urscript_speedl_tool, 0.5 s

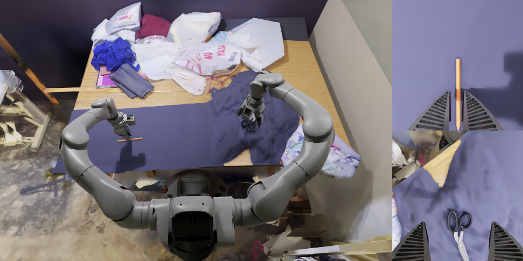R 285 1077 679, 6 99 8, -84 0 55, 118. L -420 1245 665, 8 100 1, 11 0 -99, 23. Camera 1285, -1 87 49, 100 1 0

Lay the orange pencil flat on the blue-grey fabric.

speedl(in_tool([0.000, 0.000, 0.000, 0.00, 0.00, 0.00]), a=5) # right
rq_move(0) # right
speedl(in_tool([0.014, 0.003, 0.016, 0.00, 0.00, 0.00]), a=5) # left
rq_move(207) # left
